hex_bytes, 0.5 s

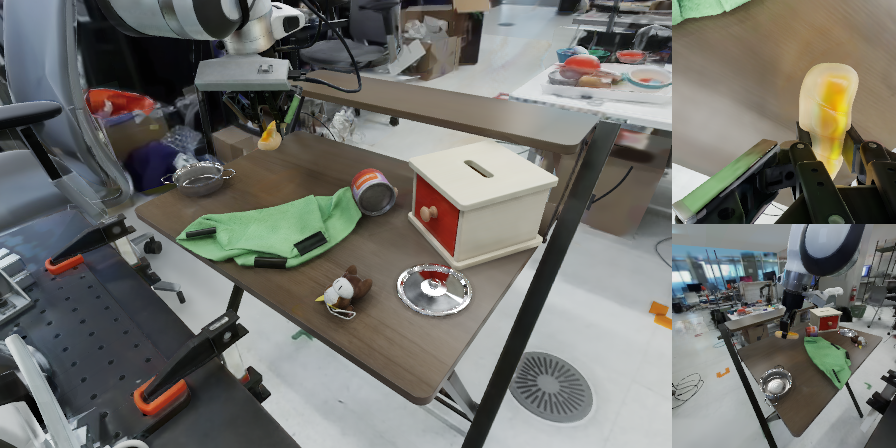R -136 285 706, 2 97 25, -99 -1 11, 27. Camera 393, -4 58 82, 100 6 0

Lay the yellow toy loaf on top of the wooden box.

89B63276E805803814FFC
